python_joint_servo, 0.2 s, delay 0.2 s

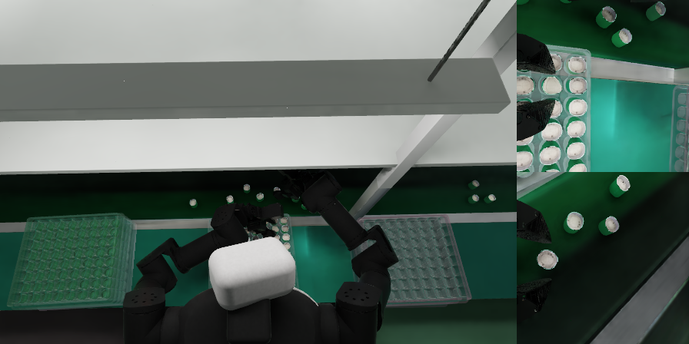R joints -38 -30 43 -93 -15 63 34, 526 -116 54, 31 40 -86, 79 -61 0, 47. L joints -31 18 -60 -109 -17 67 -58, 353 -88 65, 2 -51 -86, -100 -4 0, 34. Camera 21 -14 1334, 41 -1 -91, -2 -100 0
right.servo_j([-0.655, -0.525, 0.753, -1.620, -0.270, 1.099, 0.587])
right.gripper.move(0.047)
left.servo_j([-0.546, 0.306, -1.047, -1.905, -0.303, 1.172, -1.021])
left.gripper.move(0.034)

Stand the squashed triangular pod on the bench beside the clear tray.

right.servo_j([-0.649, -0.517, 0.758, -1.597, -0.265, 1.079, 0.583])
right.gripper.move(0.046)
left.servo_j([-0.527, 0.311, -1.041, -1.887, -0.301, 1.146, -1.003])
left.gripper.move(0.033)
